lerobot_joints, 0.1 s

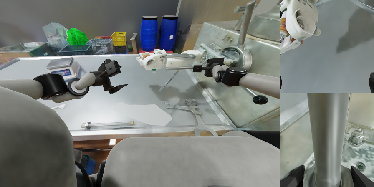R joints 40 110 56 -130 12 42 -14, 591 -384 269, 88 -25 -39, 42 5 91, 48. L joints -77 95 -90 -129 25 -19 -7, 419 145 318, 63 -69 -34, -70 -31 -64, 89. Torso joints 678. Base. Camera 64 59 566, 70 0 -72, -1 -100 0
{"right_j1.pos": 39.7, "right_j2.pos": 109.9, "right_j3.pos": 56.4, "right_j4.pos": -130.0, "right_j5.pos": 11.8, "right_j6.pos": 42.0, "right_j7.pos": -14.4, "right_grip.pos": 53, "left_j1.pos": -76.7, "left_j2.pos": 94.9, "left_j3.pos": -90.1, "left_j4.pos": -129.3, "left_j5.pos": 24.5, "left_j6.pos": -19.3, "left_j7.pos": -7.0, "left_grip.pos": 99, "t1.pos": 677.7, "forward.pos": 0.0, "left.pos": 0.0, "turn_left.pos": 0.0}

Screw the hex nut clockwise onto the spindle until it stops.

{"right_j1.pos": 39.7, "right_j2.pos": 106.3, "right_j3.pos": 56.5, "right_j4.pos": -132.9, "right_j5.pos": 8.7, "right_j6.pos": 42.6, "right_j7.pos": -16.1, "right_grip.pos": 79, "left_j1.pos": -76.7, "left_j2.pos": 94.9, "left_j3.pos": -90.1, "left_j4.pos": -129.3, "left_j5.pos": 24.5, "left_j6.pos": -19.3, "left_j7.pos": -7.0, "left_grip.pos": 100, "t1.pos": 677.7, "forward.pos": 0.0, "left.pos": 0.0, "turn_left.pos": 0.0}
